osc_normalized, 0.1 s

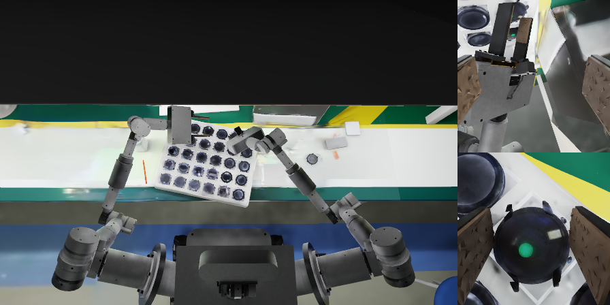R 543 -23 66, 49 32 -81, 53 -85 -1, 47. L 529 107 195, 19 -82 -54, 95 1 31, 64. Camera 13 31 1369, 32 -2 -95, 0 -100 2

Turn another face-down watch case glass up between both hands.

[0.004, 0.006, 0.011, -0.005, 0.002, 0.000, 0.09, 0.000, 0.000, 0.000, 0.000, 0.000, 0.000, -0.65]
